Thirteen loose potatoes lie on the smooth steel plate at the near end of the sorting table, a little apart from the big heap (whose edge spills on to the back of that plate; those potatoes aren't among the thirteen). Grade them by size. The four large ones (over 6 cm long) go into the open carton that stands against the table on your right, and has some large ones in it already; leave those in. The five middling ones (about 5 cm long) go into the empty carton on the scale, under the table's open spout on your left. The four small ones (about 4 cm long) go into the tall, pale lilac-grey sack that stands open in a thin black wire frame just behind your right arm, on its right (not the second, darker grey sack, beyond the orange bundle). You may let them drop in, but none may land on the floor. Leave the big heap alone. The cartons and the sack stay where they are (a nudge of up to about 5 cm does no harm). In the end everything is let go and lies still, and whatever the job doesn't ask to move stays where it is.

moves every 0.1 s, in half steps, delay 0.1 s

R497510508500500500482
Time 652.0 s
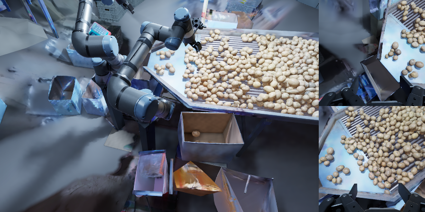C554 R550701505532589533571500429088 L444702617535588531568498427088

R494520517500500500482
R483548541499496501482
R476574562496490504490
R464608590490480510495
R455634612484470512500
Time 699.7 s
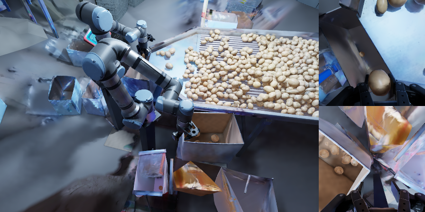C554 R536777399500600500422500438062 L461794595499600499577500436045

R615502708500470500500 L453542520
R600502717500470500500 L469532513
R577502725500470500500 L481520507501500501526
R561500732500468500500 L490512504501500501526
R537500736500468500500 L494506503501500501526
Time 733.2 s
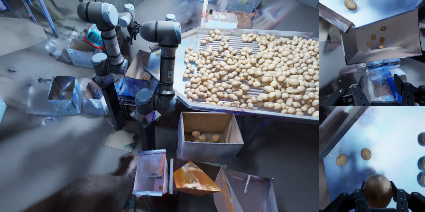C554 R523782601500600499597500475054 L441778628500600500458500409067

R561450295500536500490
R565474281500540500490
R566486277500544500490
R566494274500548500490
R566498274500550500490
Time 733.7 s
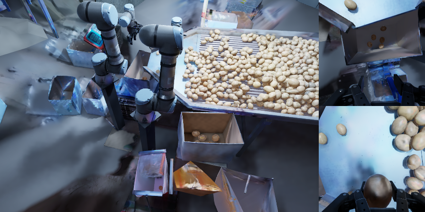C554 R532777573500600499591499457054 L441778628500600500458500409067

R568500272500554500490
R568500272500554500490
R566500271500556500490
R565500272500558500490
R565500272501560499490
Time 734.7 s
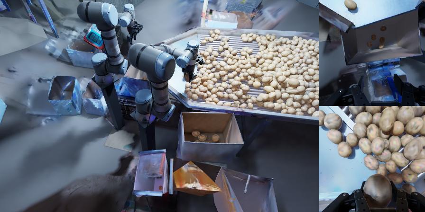C554 R554777501500600499548500412054 L441778628500600500458500409067

R565502272500560500490
R565500272500558500490
R563500271500556500490
R563500271500554500490
R563500271500550500490
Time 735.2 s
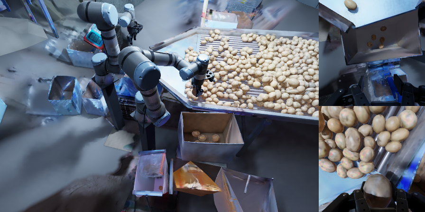C554 R564777470500600499522499403054 L441778628500600500458500409067

R565500272500548500490
R566502274500546500490
R566504274500544500490
R563512282500538500490
R560518293500534500490
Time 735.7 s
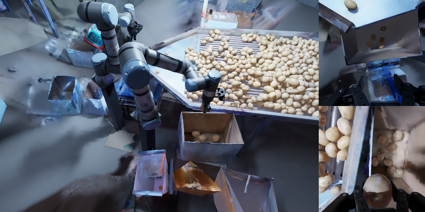C554 R575778433499600499496499400054 L441778628500600500458500409067

R551526319500526500490
R546532343500520500490
R535534378500512500490
R528534404500506500490
R520528434
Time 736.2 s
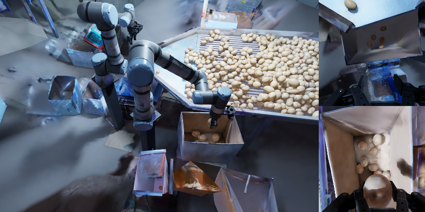C554 R581782410499600500487500401054 L441778628500600500458500409067

R512522455
R508514473
R505508485
R503504492
R502502496
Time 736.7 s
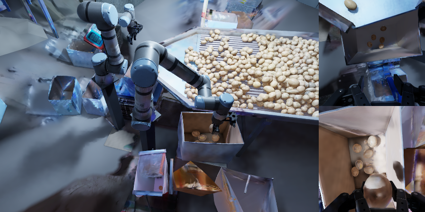C554 R583785406499600500486500401054 L441778628500600500458500409067

hold
hold
hold
hold
R500498503500502500526
R500498503500502500526
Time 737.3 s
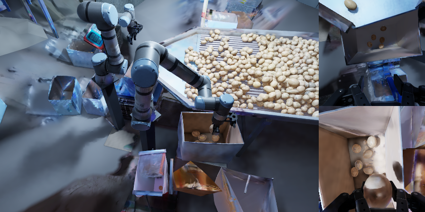C554 R583785406499600500486500401054 L441778628500600500458500409067

R494492514500502500526
R488488525500500500526
R472476560500498500522
R455466592500498500507
R435462634
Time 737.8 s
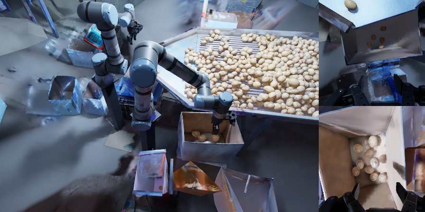C554 R581782410499600500486500401080 L441778628500600500458500409067

R418460666500496500500
R406470689500494500463
R399478701500492500463
R395488708500492500463
R393496710500492500490
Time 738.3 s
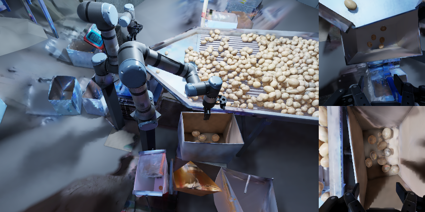C554 R569777437500600500489500401066 L441778628500600500458500409067

R392500711500490500477
R392502711500490500491
R390502710500490500500
R389502711500490500500
R385502709500490500500
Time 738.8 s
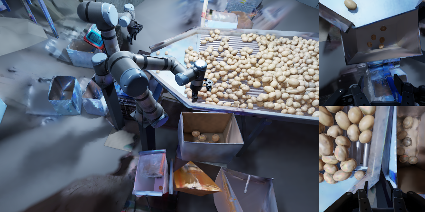C554 R553777470500600500493500400043 L441778628500600500458500409067

R383502708500490500500
R379502706500490500500
R375502705499490501500
R372502702499490501500
R371500703500490500500
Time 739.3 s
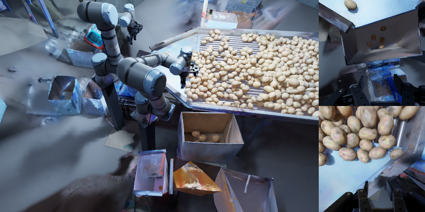C554 R536777502500600499499499400043 L441778628500600500458500409067

R369500702500490500500
R368500703501490501500
R368506703500490500500
R368512703500492500500
R372524694500492500500
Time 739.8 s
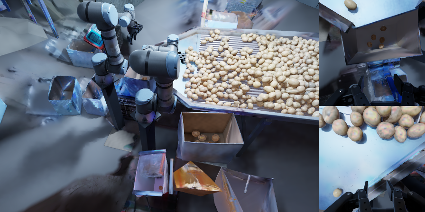C554 R517777532500600500504500400043 L441778628500600500458500409067

R380534684500494500500
R396546660
R410554638
R430554606
R447550581
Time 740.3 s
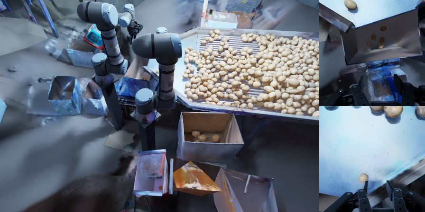C554 R500784558500600500506500400043 L441778628500600500458500409067

R463540554
R475532538
R485522522
R491514514
R496508507
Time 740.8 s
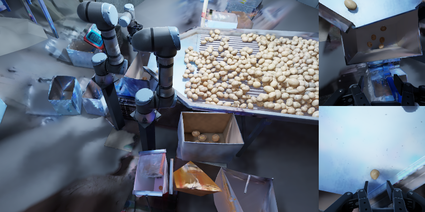C554 R496788564500600500506500400043 L441778628500600500458500409067

R498504504
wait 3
R500512500
R499524499
R497540497
R496554496
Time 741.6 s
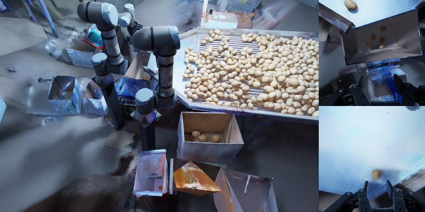C554 R496791565500600500506500400043 L441778628500600500458500409067

R496562496
R499568496
R499570496
R499570496
R499566496
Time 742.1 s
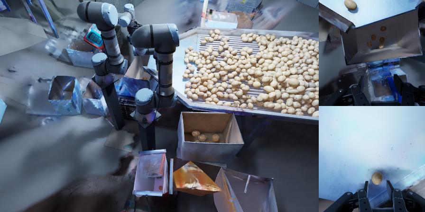C554 R496799565500600500506500400043 L441778628500600500458500409067

R499562496
R500550497
R500538497
R500522497500500500460
R500510497500500500460
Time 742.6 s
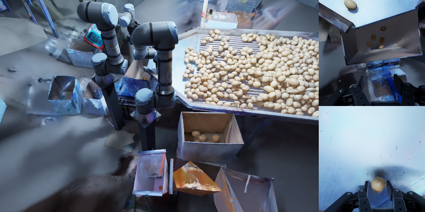C554 R496807565500600500506500400043 L441778628500600500458500409067

R502504496500500500460
R502502496
R502500496499500501468
R502500496499500501468
R502500496499500501468
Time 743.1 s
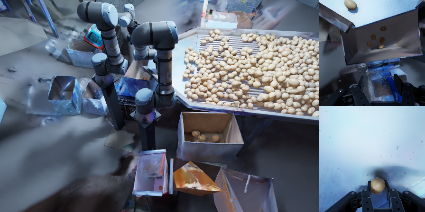C554 R496807565500600500506500400032 L441778628500600500458500409067

R502500496
R500502497
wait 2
R500486497
R500472497
R502428496
R503386497
